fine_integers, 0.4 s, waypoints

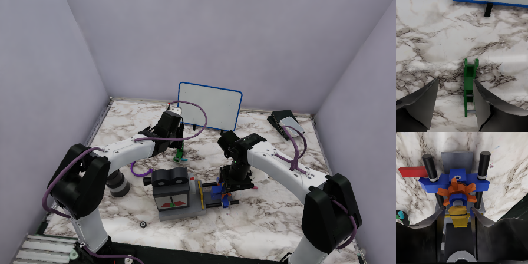R 254 -84 103, -2 -1 -100, -97 -23 2, 40. L 443 140 107, 77 -4 -64, -5 -100 0, 52. Camera -77 5 810, 63 4 -78, 9 -100 3
25424,-8368,10304,24510,-19310,-202,3983,44292,14035,10684,28253,-717,13252,5233

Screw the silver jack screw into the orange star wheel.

25106,-8533,10604,28500,-13153,-5,4026,44303,14038,10666,28255,-720,13255,5262
